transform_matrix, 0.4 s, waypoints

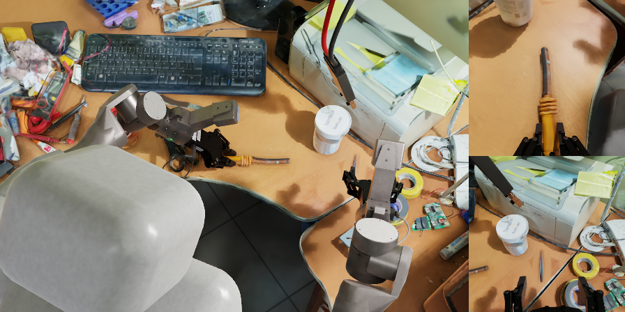R 471 -232 157, 81 13 -57, 16 -99 0, 70. L 480 70 5, 24 -63 -74, -93 -35 0, 19. Camera -113 -193 1168, 45 19 -87, 39 -92 0
right matrix: 0.567 0.159 0.808 0.471 0.090 -0.987 0.132 -0.232 0.819 -0.002 -0.574 0.157; gripper: 0.070
left matrix: 0.260 -0.935 0.242 0.480 -0.692 -0.355 -0.628 0.070 0.673 -0.004 -0.739 0.005; gripper: 0.019

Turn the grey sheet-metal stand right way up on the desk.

right matrix: 0.550 0.021 0.835 0.447 0.016 -1.000 0.014 -0.235 0.835 0.006 -0.550 0.143; gripper: 0.062
left gripper: 0.007
